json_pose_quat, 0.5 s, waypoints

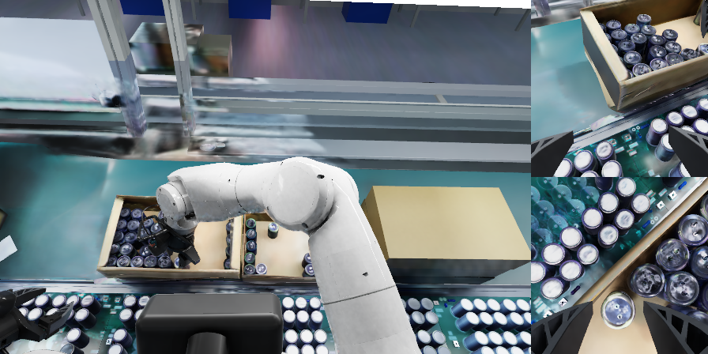R 383 168 198, -7 24 -97, 69 71 13, 42. L 257 418 227, 75 -28 -60, -37 -93 -3, 90. Camera -29 -38 951, 69 -3 -73, 0 -100 3
{"right": {"position": [0.383, 0.168, 0.198], "rotation": [0.078, -0.366, -0.922, -0.100], "gripper": 0.042}, "left": {"position": [0.257, 0.418, 0.227], "rotation": [0.072, 0.876, -0.177, 0.443], "gripper": 0.090}}

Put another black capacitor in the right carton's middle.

{"right": {"position": [0.392, 0.167, 0.154], "rotation": [0.077, -0.368, -0.921, -0.101], "gripper": 0.041}}
